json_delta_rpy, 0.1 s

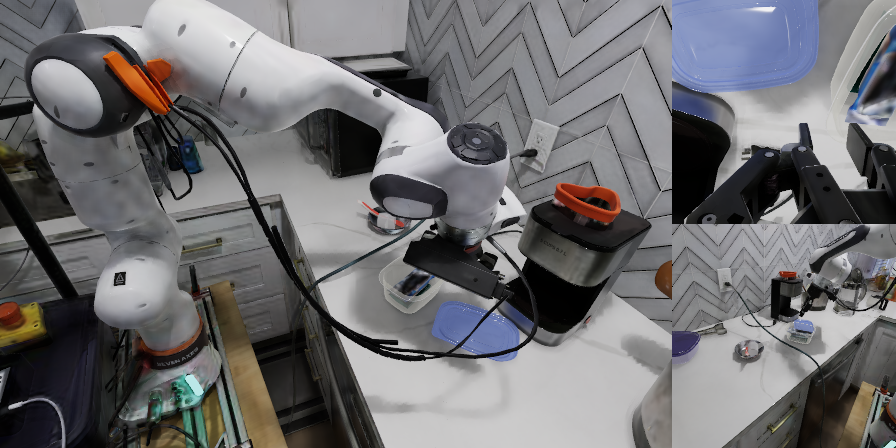R 543 -221 117, 32 22 -92, -48 88 4, 33. Camera 116 -560 583, 36 74 -58, 89 -45 -2

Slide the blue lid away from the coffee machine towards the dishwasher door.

{"arm": {"position": {"x": 7.4, "y": -3.3, "z": -9.2}, "rotation": {"roll": 1.1, "pitch": -2.4, "yaw": 1.2}, "grip": 0.30}}
